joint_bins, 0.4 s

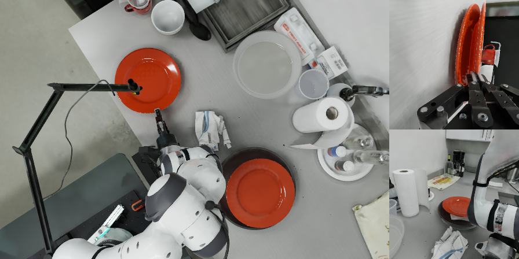R joints 0 59 16 -129 122 122 -104, 375 336 53, 26 89 -38, 11 36 93, 1. Camera 411 138 1473, 3 4 -100, 83 -56 0

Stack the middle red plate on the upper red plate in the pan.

122 116 130 116 125 121 129 1
